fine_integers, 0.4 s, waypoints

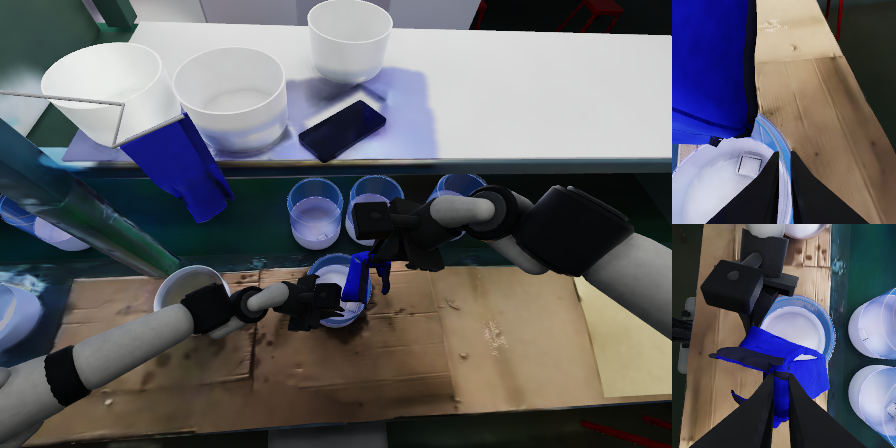R 342 -69 378, -4 52 -85, 100 8 0, 9. L 291 -15 206, -14 -82 -56, -98 18 -2, 7. Camera 183 22 778, 48 -6 -87, -4 -100 5
34226,-6880,37838,-18228,-19863,-5146,863,29064,-1518,20639,14560,-17602,7935,713

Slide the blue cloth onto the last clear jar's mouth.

33435,-13885,34994,-18344,-19052,-5930,0,29331,-495,22175,14544,-17143,8182,0
